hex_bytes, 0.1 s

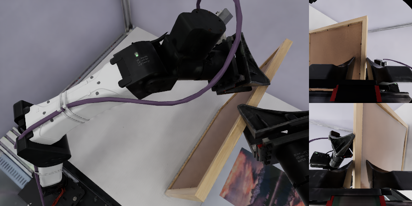R 185 361 155, -12 29 95, 35 91 -24, 44. L 212 355 231, 92 32 23, 38 -90 -23, 42. Camera 756, 0 89 45, 100 0 0

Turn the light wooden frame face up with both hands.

7C07CF83E7F58067F284B8427D17BC7F67FC7F686A
